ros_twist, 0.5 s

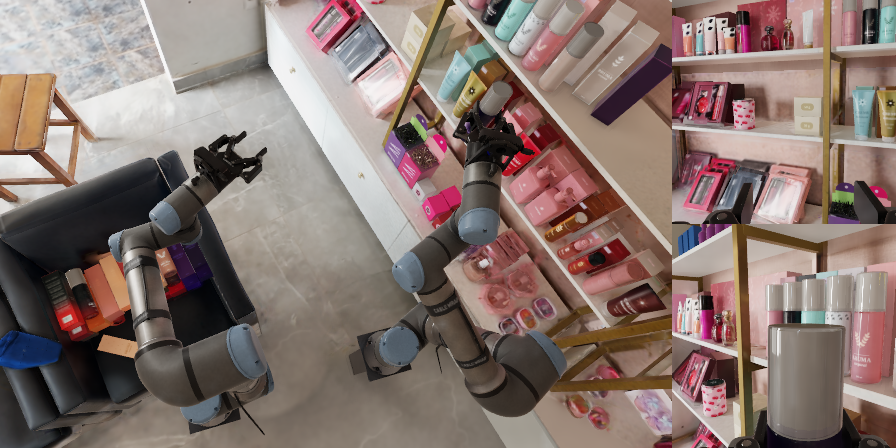R 423 -493 805, 89 -46 0, -46 -89 0, 49. L 582 18 575, 58 -81 -1, -81 -58 0, 71. Camera -45 82 1520, 34 -21 -92, -26 -96 12

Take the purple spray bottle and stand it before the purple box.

right_twist: {linear: {x: -0.143, y: -0.196, z: 0.101}, angular: {x: 0.00, y: 0.00, z: -0.57}}
right_gripper: {position: 0.008}
left_twist: {linear: {x: 0.000, y: -0.001, z: 0.000}, angular: {x: 0.00, y: 0.00, z: 0.00}}
left_gripper: {position: 0.072}
